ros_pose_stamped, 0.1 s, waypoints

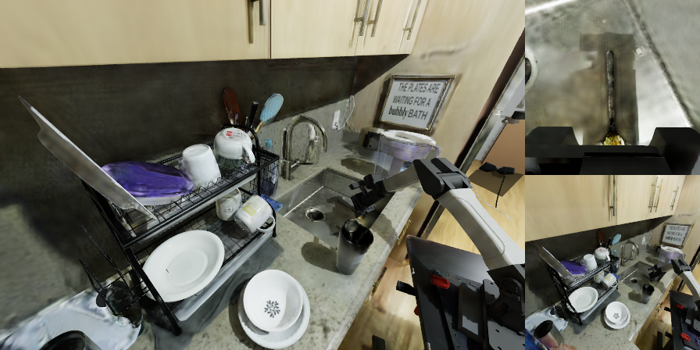R 411 -367 14, 46 -21 -86, -41 -91 0, 32. Camera 276 534 730, 57 -64 -51, -75 -66 -2
pose: {position: {x: 0.4113, y: -0.3674, z: 0.0137}, orientation: {x: 0.942, y: -0.205, z: 0.259, w: 0.056}}
gripper: {position: 0.0321}

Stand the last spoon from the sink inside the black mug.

pose: {position: {x: 0.4255, y: -0.3582, z: 0.0613}, orientation: {x: 0.947, y: -0.163, z: 0.268, w: 0.070}}
gripper: {position: 0.0267}
